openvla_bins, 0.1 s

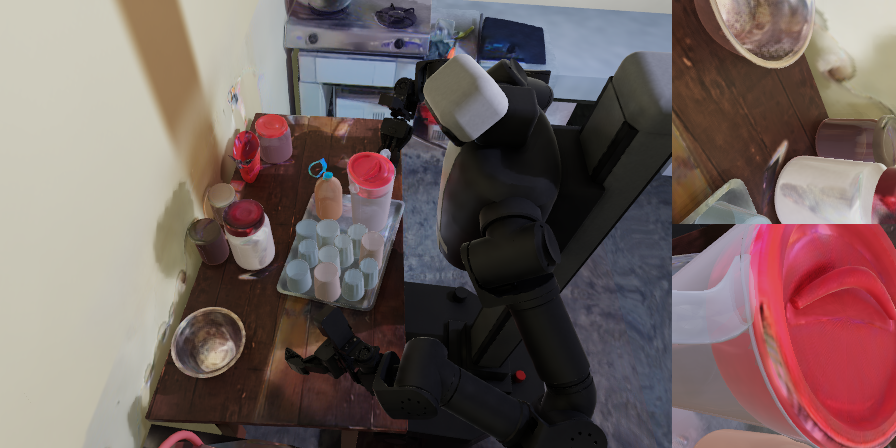R 136 -147 1361, -31 94 15, -82 -34 46, 8. L -78 245 1031, -60 -10 80, 69 -58 44, 92. Camera 1150, 0 -60 -80

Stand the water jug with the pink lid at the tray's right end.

128 128 128 128 128 128 131 128 128 128 128 128 128 255
